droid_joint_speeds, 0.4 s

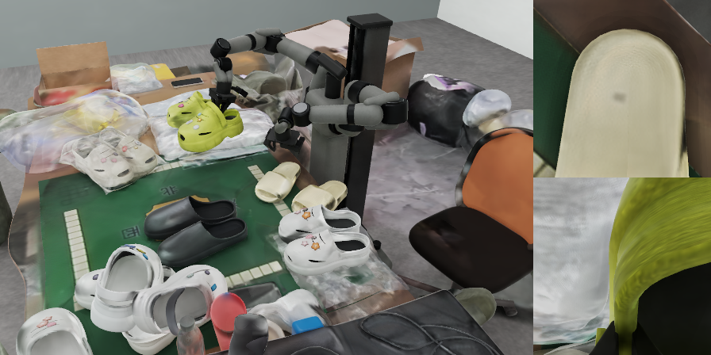R joints -98 58 -67 -95 -25 -75 -56, 396 -151 161, 24 7 -97, -30 95 0, 5. L joints -105 85 -87 -132 28 -9 -84, 222 119 108, -25 -27 -93, -72 69 0, 89. Camera 798 1497 1013, -28 -78 -56, -94 34 0

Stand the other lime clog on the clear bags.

[0.07, 0.36, -0.02, -0.18, -0.13, 0.06, 0.11, 1.00, 0.00, 0.00, 0.00, 0.00, 0.00, 0.00, 0.00, 0.01]
